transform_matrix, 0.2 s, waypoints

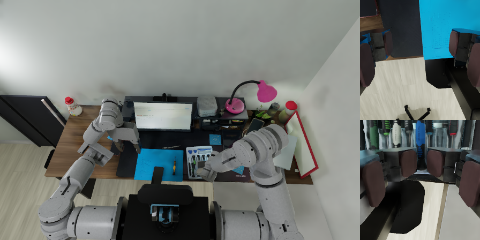R 368 -200 35, 17 2 -98, 7 -100 0, 18. L 440 270 207, 0 0 -100, -13 -99 0, 97. Camera -104 -39 1334, 57 1 -82, 3 -100 1
right matrix: 0.982 0.068 0.174 0.368 0.067 -0.998 0.016 -0.200 0.175 -0.004 -0.985 0.035; gripper: 0.018
left matrix: 0.991 -0.132 -0.003 0.440 -0.132 -0.991 -0.001 0.270 -0.002 0.002 -1.000 0.207; gripper: 0.097

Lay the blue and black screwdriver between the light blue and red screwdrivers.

right matrix: 0.982 0.068 0.174 0.368 0.066 -0.998 0.016 -0.200 0.175 -0.005 -0.985 0.035
left matrix: 0.991 -0.132 -0.003 0.439 -0.132 -0.991 0.000 0.271 -0.003 0.001 -1.000 0.207; gripper: 0.094
